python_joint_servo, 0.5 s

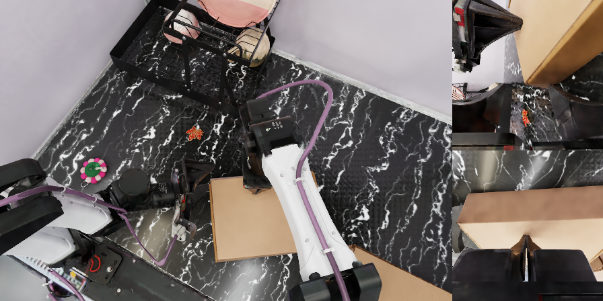R joints 41 135 124 -77 -3 12, 317 -4 74, 1 7 -100, 49 -87 -5, 0. L joints -28 95 8 69 24 74, 289 109 60, 58 -77 -27, -46 -4 -89, 77. Camera 146 -20 750, 31 17 -94, 45 -89 -1
right.servo_j([0.723, 2.354, 2.169, -1.337, -0.045, 0.216])
right.gripper.move(0.000)
left.servo_j([-0.495, 1.656, 0.146, 1.208, 0.424, 1.295])
left.gripper.move(0.077)

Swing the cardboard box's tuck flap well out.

right.servo_j([0.732, 2.385, 2.148, -1.394, -0.013, 0.215])
left.servo_j([-0.504, 1.646, 0.165, 1.192, 0.393, 1.289])
left.gripper.move(0.078)
